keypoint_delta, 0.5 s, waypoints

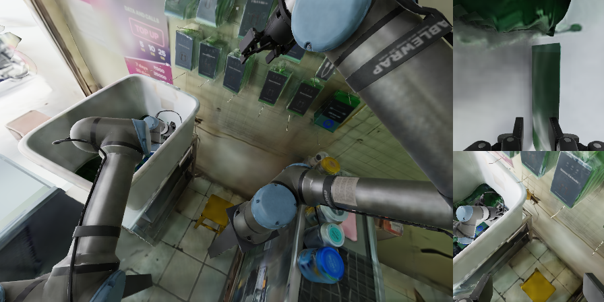R 129 227 515, -20 88 43, 92 2 40, 88. L -209 953 814, 25 80 54, 33 -59 73, 28. Camera 663, 15 80 59, 98 -19 0

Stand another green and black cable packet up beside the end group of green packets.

L499501502504490510502499505
